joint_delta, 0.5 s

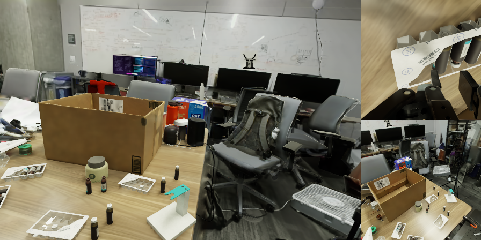R joints 122 59 -49 -143 21 175 117, 344 318 54, 59 -24 -77, 70 63 33, 22. Camera 27 -302 449, 95 17 -27, 20 -97 9

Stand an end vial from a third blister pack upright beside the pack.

R476534527526508515515501
